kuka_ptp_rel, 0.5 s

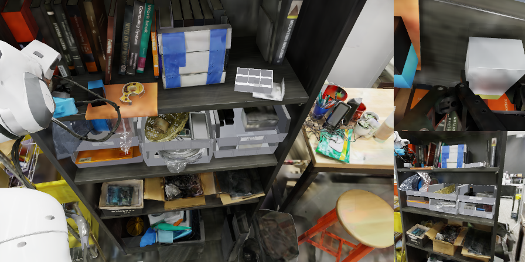R joints -52 -32 77 -86 26 119 5, 493 485 539, 58 22 -79, -40 92 -4, 47. Camera -16 3 1053, 63 8 -77, 13 -99 1

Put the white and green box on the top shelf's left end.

PTP_REL {A1 -0.53, A2 0.04, A3 1.52, A4 -1.38, A5 -0.65, A6 1.87, A7 0.44}
GRIP(7.5)
